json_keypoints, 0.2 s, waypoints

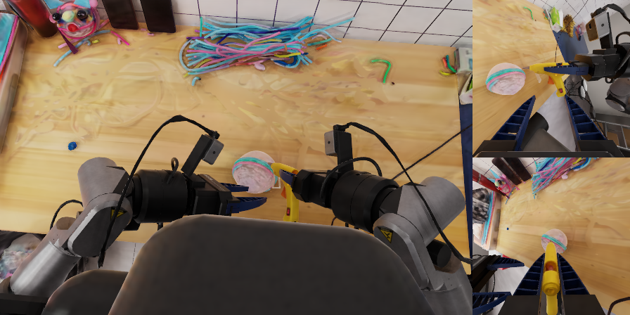R 281 -102 173, 36 53 -77, 13 -85 -52, 24. L 227 -27 200, 15 -84 -52, -40 -54 74, 60. Camera 123 -8 906, 24 2 -97, 9 -100 0
{"right": {"points": [237.8, -165.3, 265.5, 278.1, -83.6, 184.5, 283.8, -120.5, 161.9]}, "left": {"points": [208.3, 73.5, 262.7, 211.0, -48.6, 229.9, 242.7, -5.7, 170.4]}}

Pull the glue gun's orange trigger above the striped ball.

{"right": {"points": [236.4, -144.8, 260.1, 277.3, -72.7, 172.8, 280.2, -89.7, 162.5]}, "left": {"points": [210.0, 50.7, 240.9, 212.4, -71.4, 208.4, 244.2, -29.0, 149.0]}}
